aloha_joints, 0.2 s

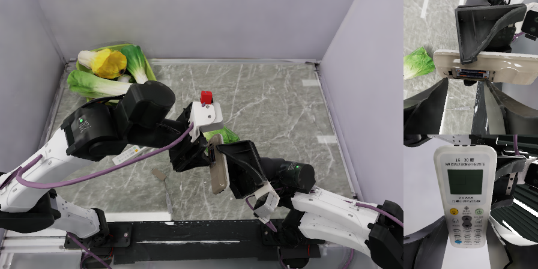R joints 49 53 20 79 -47 -54, 86 -41 397, -26 83 49, 10 -48 87, 49. L joints -68 80 111 -63 13 5, 96 -16 415, 11 -85 -51, -99 -14 3, 49. Camera -186 11 961, 51 -3 -86, -2 -100 3
[-1.191, 1.390, 1.934, -1.095, 0.234, 0.096, 0.57, 0.863, 0.923, 0.357, 1.372, -0.820, -0.939, 0.57]

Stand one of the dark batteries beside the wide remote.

[-1.195, 1.405, 1.936, -1.087, 0.226, 0.083, 0.57, 0.863, 0.923, 0.357, 1.372, -0.820, -0.939, 0.07]
